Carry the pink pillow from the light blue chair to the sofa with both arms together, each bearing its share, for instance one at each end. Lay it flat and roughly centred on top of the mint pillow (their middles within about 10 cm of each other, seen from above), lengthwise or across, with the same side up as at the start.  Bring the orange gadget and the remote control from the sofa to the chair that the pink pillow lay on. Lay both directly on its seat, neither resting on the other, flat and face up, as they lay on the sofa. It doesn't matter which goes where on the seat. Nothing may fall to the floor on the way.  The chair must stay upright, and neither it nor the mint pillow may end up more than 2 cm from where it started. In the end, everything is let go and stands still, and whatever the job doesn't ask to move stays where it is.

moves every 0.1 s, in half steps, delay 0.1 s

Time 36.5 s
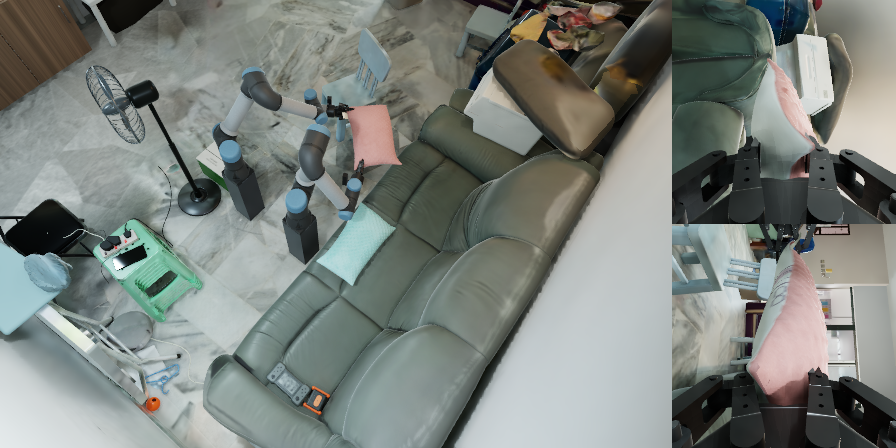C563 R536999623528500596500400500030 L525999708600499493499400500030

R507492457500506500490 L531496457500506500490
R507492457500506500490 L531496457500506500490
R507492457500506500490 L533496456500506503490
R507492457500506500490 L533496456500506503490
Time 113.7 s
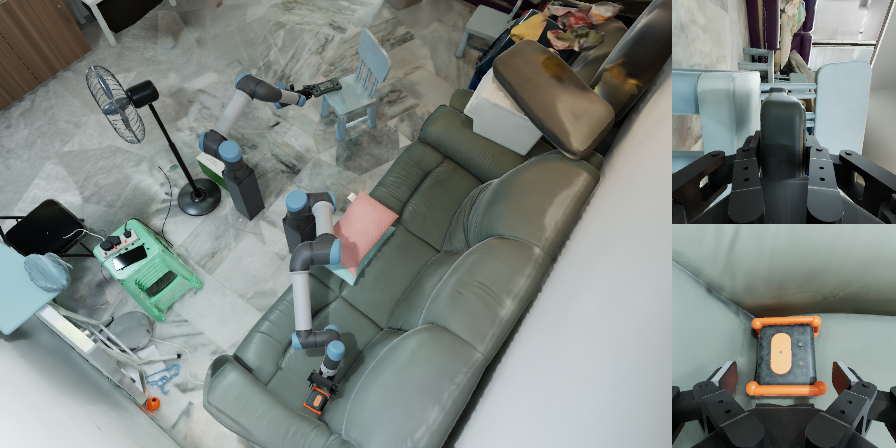C563 R479999310474581448411500546085 L466999819589500545500400500032

L554532511
L530518504
L518508500
L511504498
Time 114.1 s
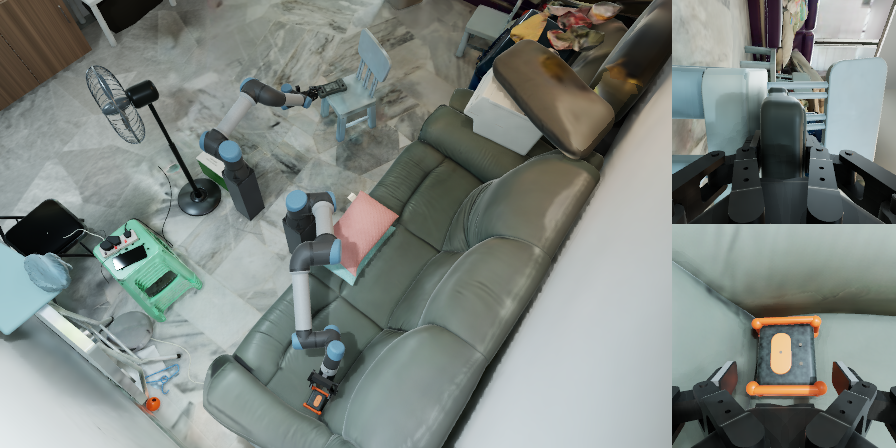C563 R479999310474581448411500546085 L471999821589500545500400500032

L509502498
L503500497
hold
hold
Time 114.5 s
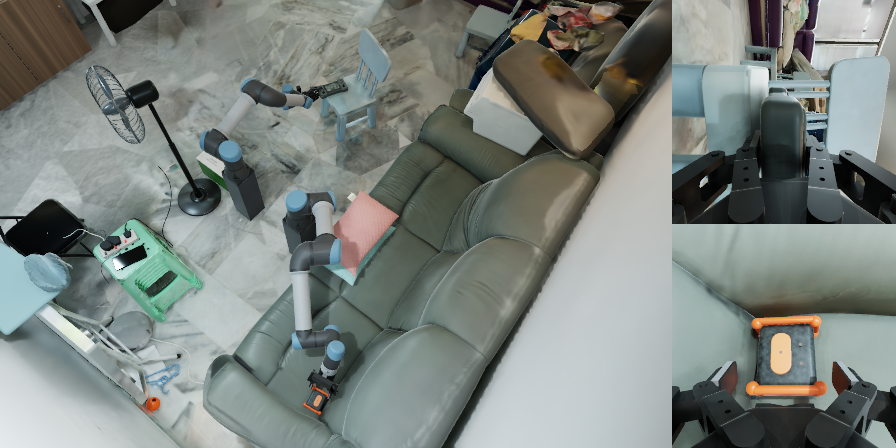C563 R479999310474581448411500546085 L473999821589500545500400500032

L497500500
L497502500
L497504500
L498506501
L498506501
L498506501
L498506501
L498506501
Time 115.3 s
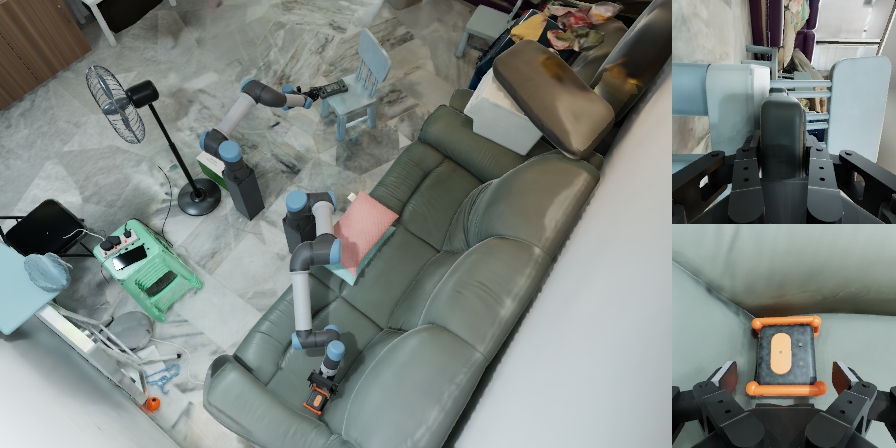C563 R479999310474581448411500546085 L473999821589500545500400501032

L498508501
L498506501
L498506501
L498504501
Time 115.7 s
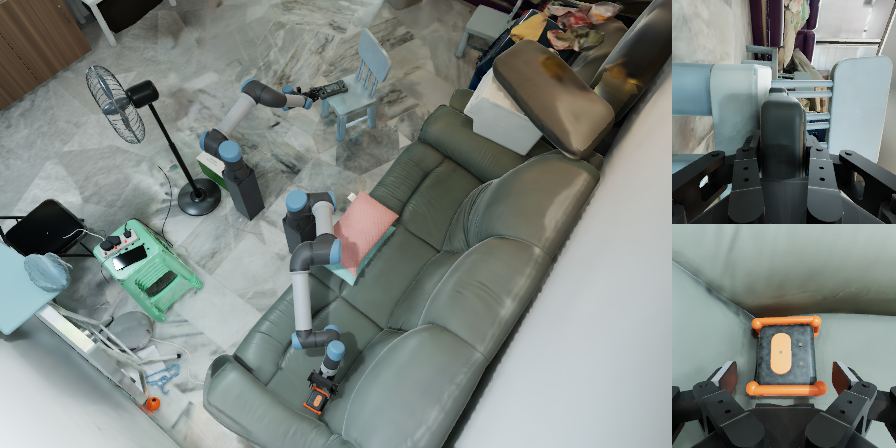C563 R479999310474581448411500546085 L472999821589500545500400501032

L498506501
L498506501
L498504501
L498506501
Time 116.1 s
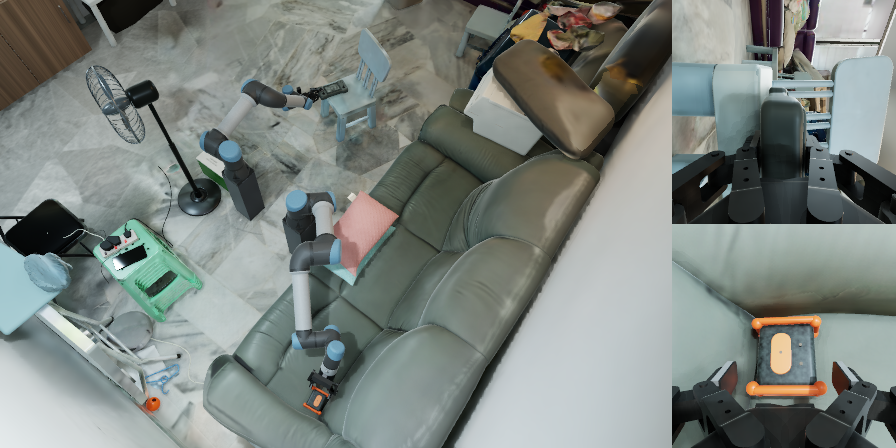C563 R479999310474581448411500546085 L473999821589500545500400500032

L498506501
L497508500
L497510500
L497510500
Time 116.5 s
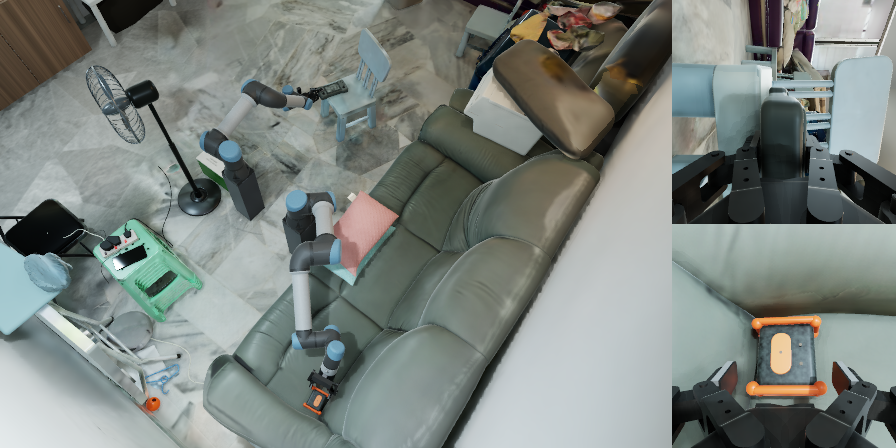C563 R479999310474581448411500546085 L473999821589500545500400500032

L497512500
L497512500
L496514498
L497514497
L497512497
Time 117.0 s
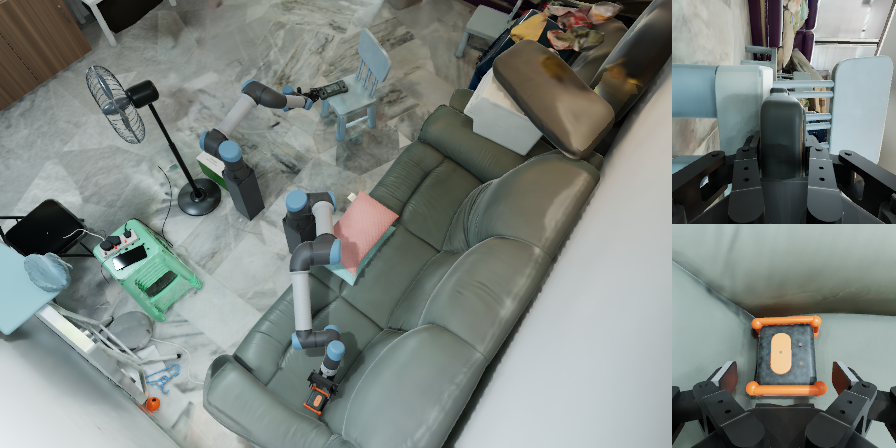C563 R479999310474581448411500546085 L473999821589499545499400500031

L500500500
L500500500500500500490
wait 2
L500500500500500500528
L500500500500500500528
L500500500500500500528
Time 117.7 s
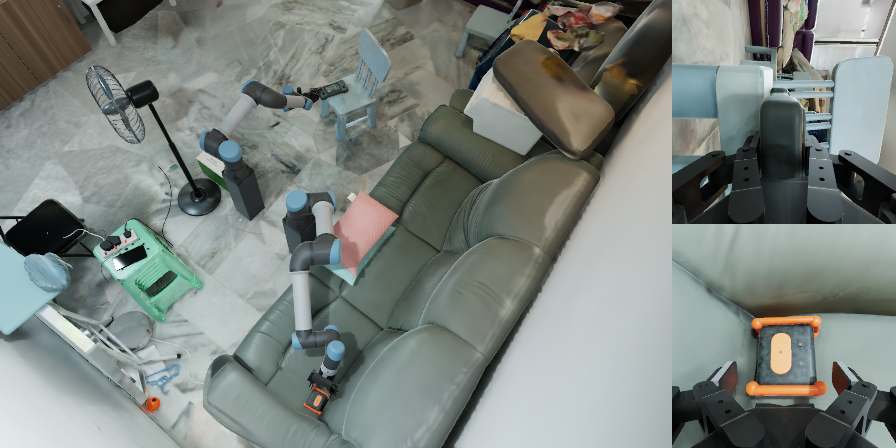C563 R479999310474581448411500546085 L473999821589499545499400500031

L500500500500500500528
L500500500500500500524
L500500500500500500509
hold
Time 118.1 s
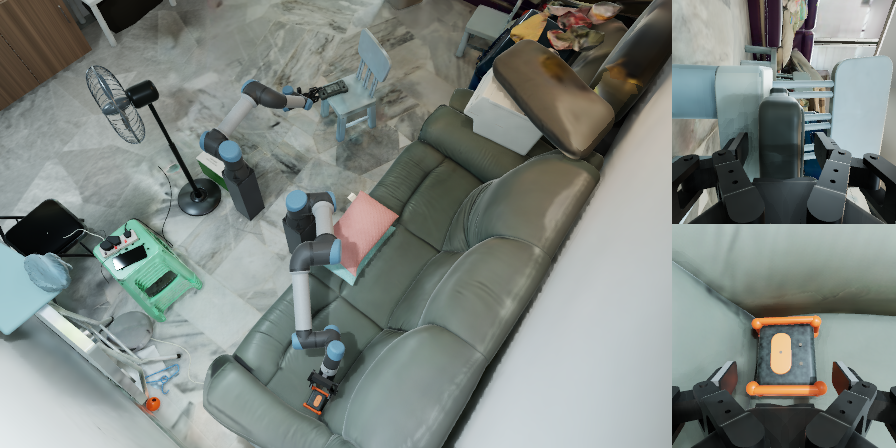C563 R479999310474581448411500546085 L473999821589499545499400499059

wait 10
L489502494
L477502488
L467502483
L460498482
L466496485
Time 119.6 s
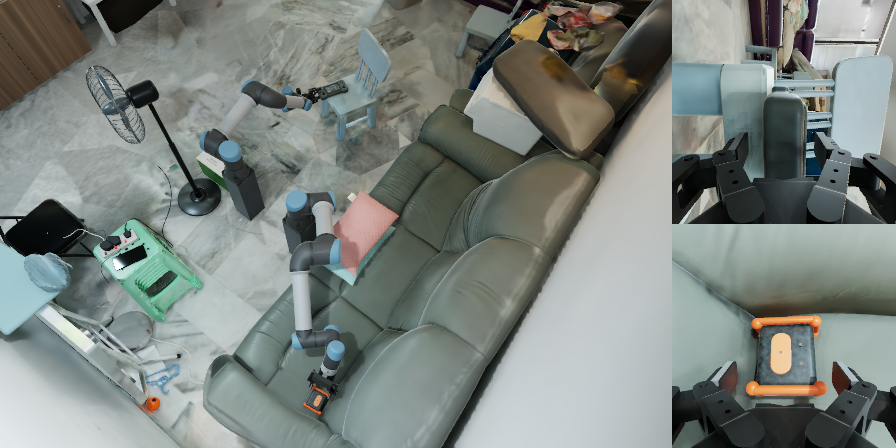C563 R479999310474581448411500546085 L471999820589499545499400500059

L463496485
L460496484
L456496483
L460494484
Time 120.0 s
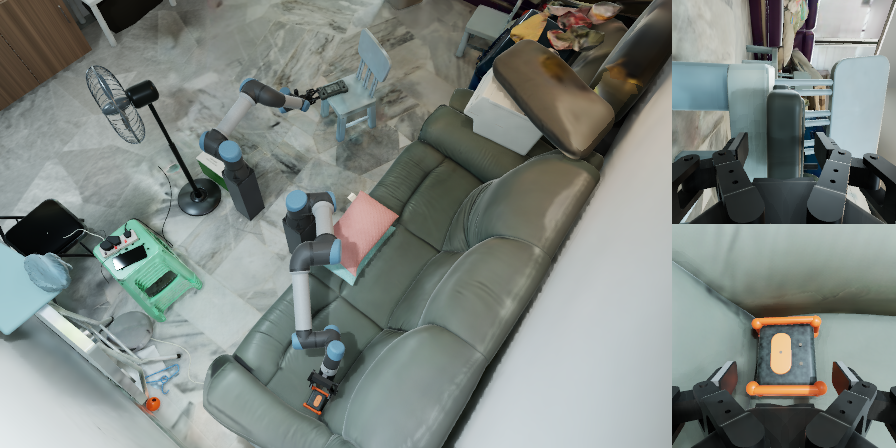C563 R479999310474581448411500546085 L467999818589499545499400500059

L463474487
L467454489
L483436496
L497422503
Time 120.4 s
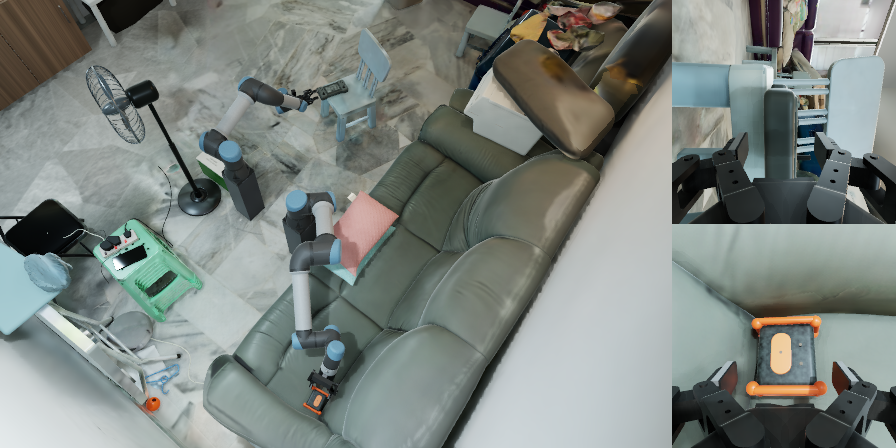C563 R479999310474581448411500546085 L463999816589499545499400500059

L512436511
L524452516
L531470518
L535482520
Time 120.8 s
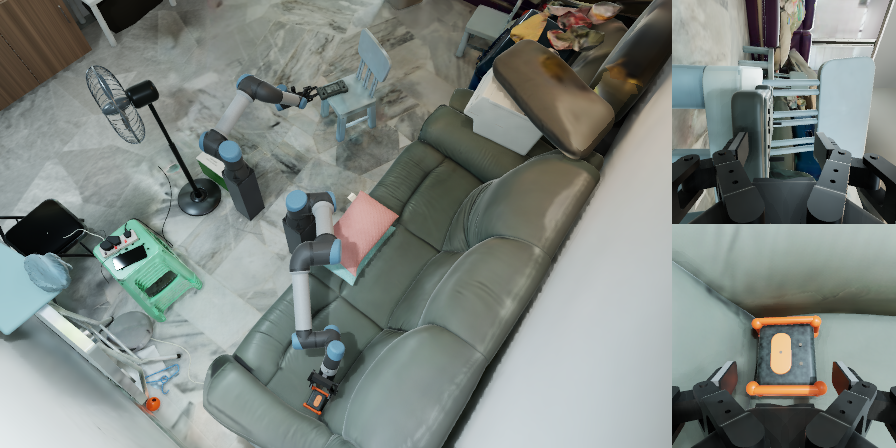C563 R479999310474581448411500546085 L464999817589499545499400500059

L535488520
L534494518
L533498517
L526500512
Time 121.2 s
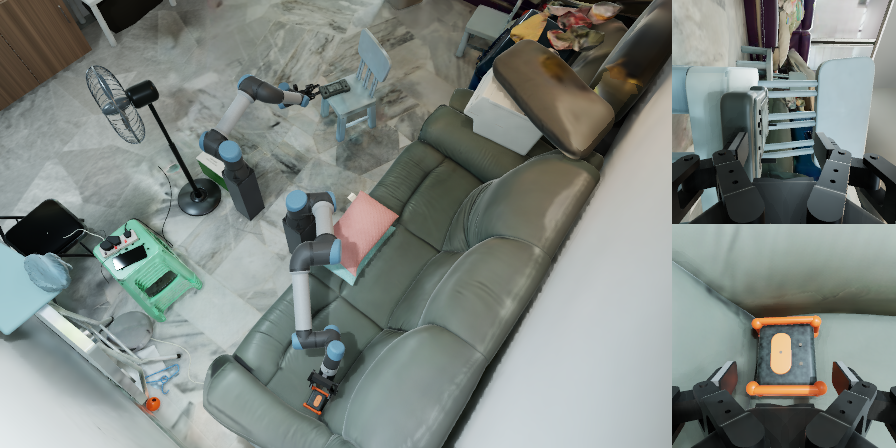C563 R479999310474581448411500546085 L468999819589499545499400499059

L523502509
L522502507
L521504509
L519504507
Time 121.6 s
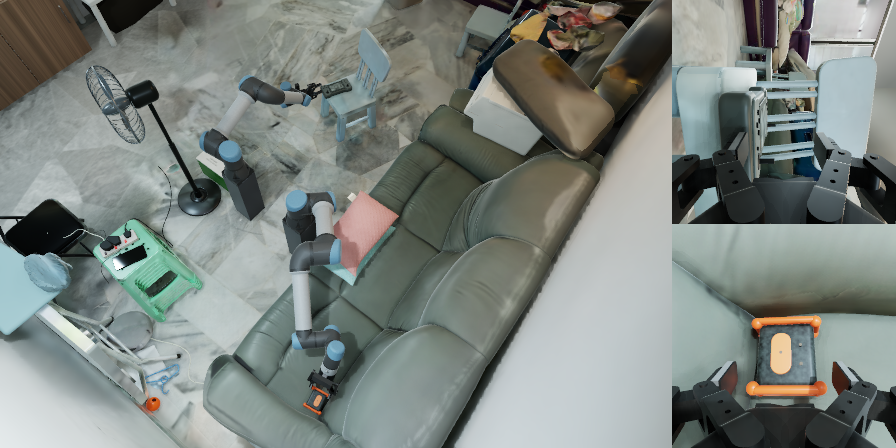C563 R479999310474581448411500546085 L471999821589499545499400499059

L519504507
L518504506
L515504505
L514504504
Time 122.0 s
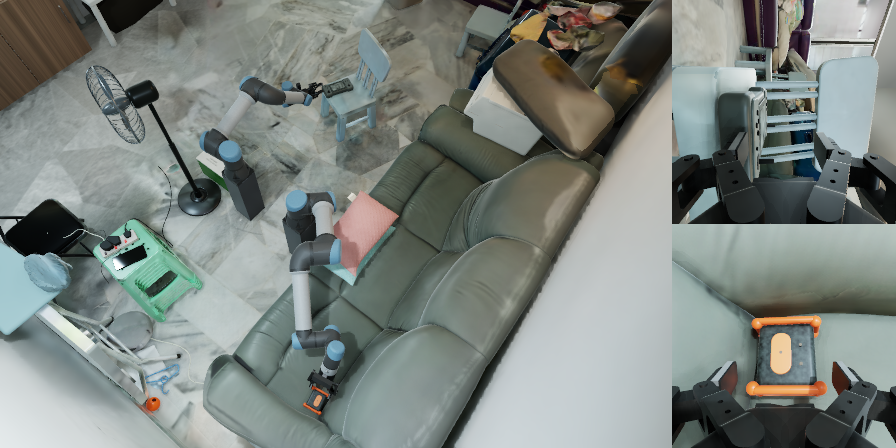C563 R479999310474581448411500546085 L473999822589499545499400499059

L514506504
L511506504
L511506504
L510506502
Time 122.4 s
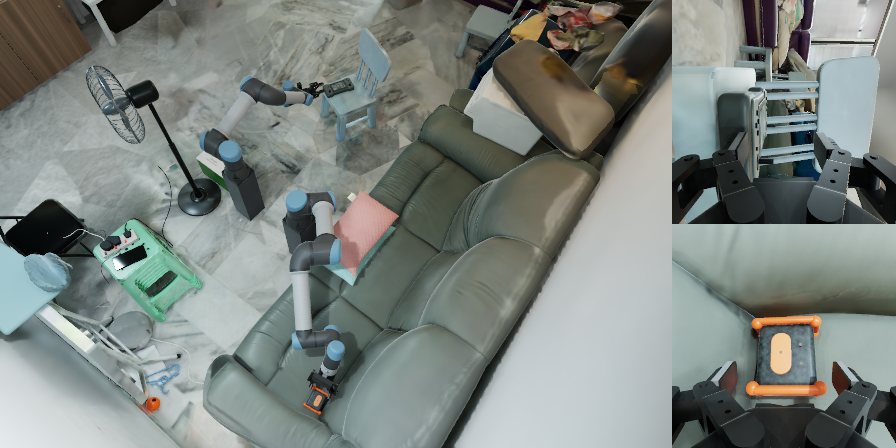C563 R479999310474581448411500546085 L474999822589499545499400499059

L510506502
L510506502
L508506501
L508506501
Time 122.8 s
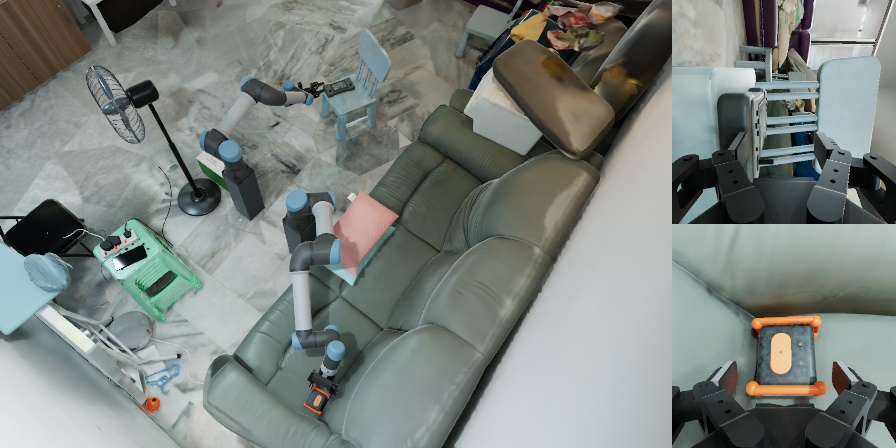C563 R479999310474581448411500546085 L475999823589499545499400499059

L508506501
L508506501
L510506502
L510506502
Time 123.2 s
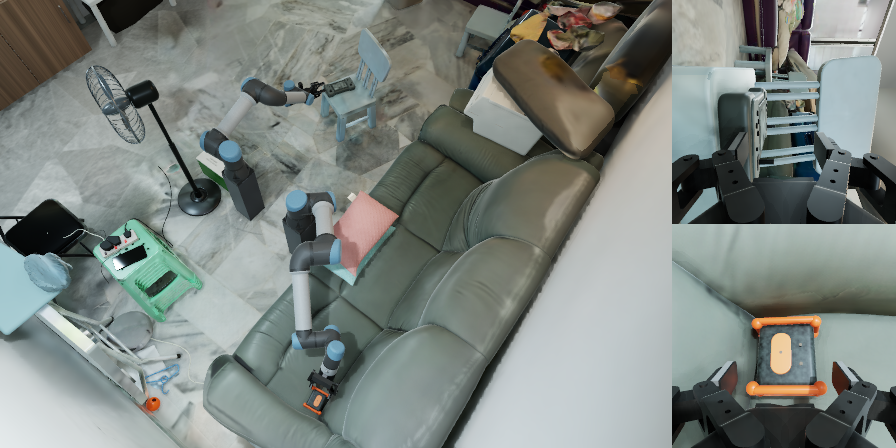C563 R479999310474581448411500546085 L476999823589499545499400499059

L508504501
L506504500
L504506499
L503506497
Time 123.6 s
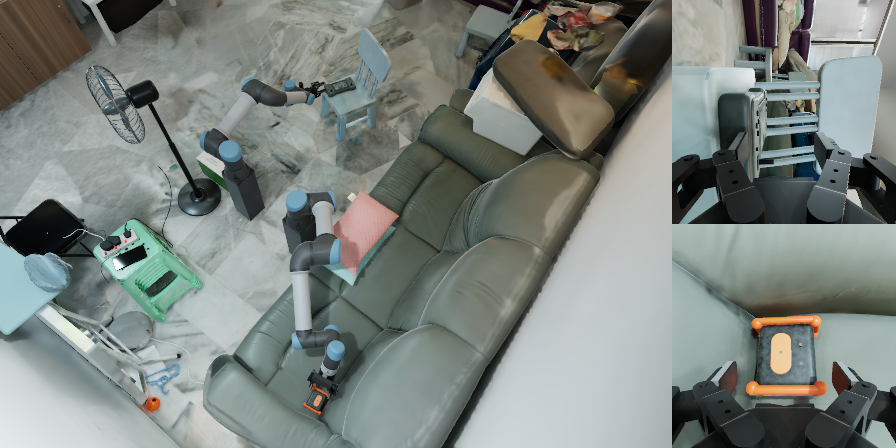C563 R479999310474581448411500546085 L477999824589499545499400499059

L503506497
L502504499
L502504499
hold
hold
